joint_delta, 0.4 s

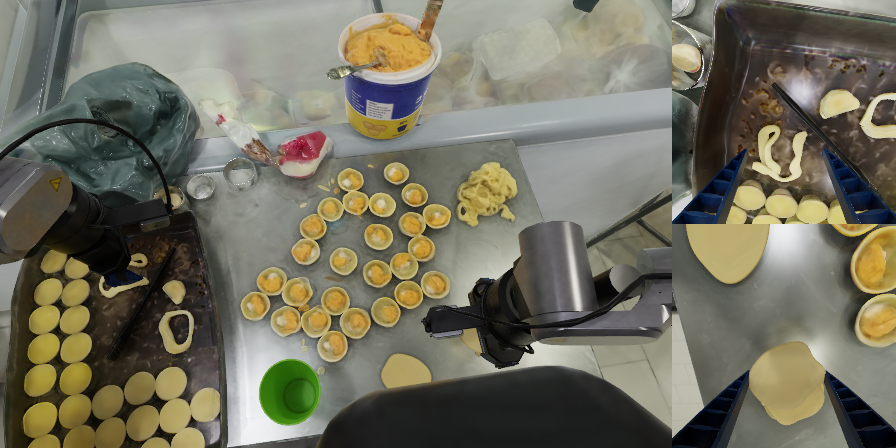R joints -84 -85 92 -140 102 -67 80, 232 -228 53, 0 0 -100, 100 -2 0, 70. L joints -77 74 -77 -77 -79 -72 -39, 436 354 70, 5 -7 -100, -94 -33 -3, 74. Camera 143 28 755, 41 -6 -91, -14 -99 0

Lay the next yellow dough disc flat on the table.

R538644509497605474693497 L459451513419472569201511
